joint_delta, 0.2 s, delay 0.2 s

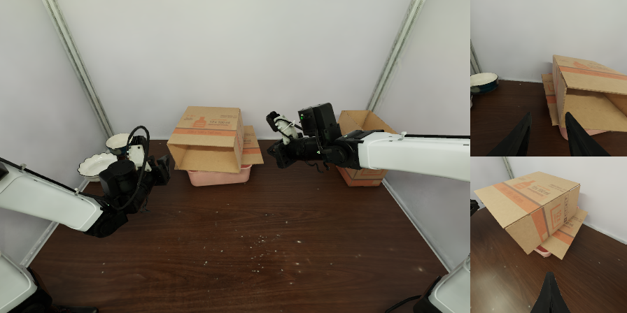R joints 35 94 67 -6 -6 -3, 391 -108 190, 63 56 -55, 66 -75 0, 0. L joints -36 93 27 62 -30 -11, 382 230 161, 99 -9 -8, -8 -98 16, 49. Camera -113 -14 582, 77 2 -64, 2 -100 0

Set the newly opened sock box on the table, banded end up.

R504464448553468486500 L466550523525452486501
